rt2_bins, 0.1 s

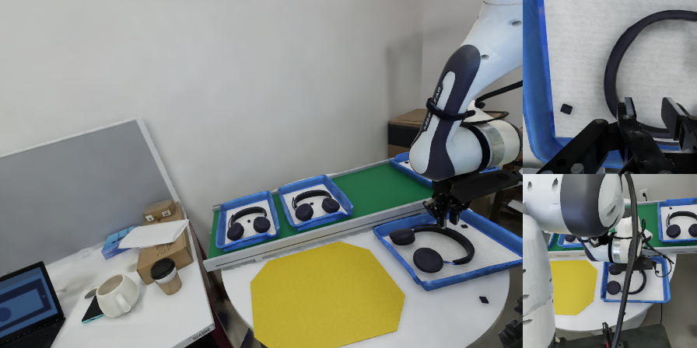R 450 -244 89, -2 -4 -100, 16 99 -4, 32. Camera 58 315 599, 90 -17 -40, -28 -93 -24

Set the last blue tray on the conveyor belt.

0 130 139 127 122 129 128 165
